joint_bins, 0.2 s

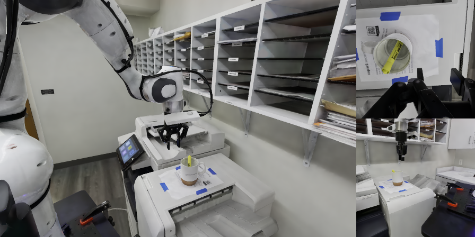R joints 9 4 -6 -134 1 140 -63, 517 27 222, 2 0 -100, -90 43 -2, 46. Camera 11 -466 592, 70 64 -32, 68 -74 0

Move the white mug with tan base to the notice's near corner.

125 134 129 133 130 128 118 132
